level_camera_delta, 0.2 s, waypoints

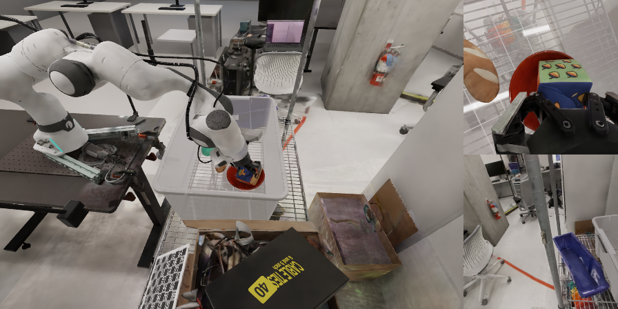R 66 645 539, 31 92 23, 86 -18 -47, 63. Camera 720, 0 71 70, 100 0 0

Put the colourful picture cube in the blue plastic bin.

R500472501501500500459
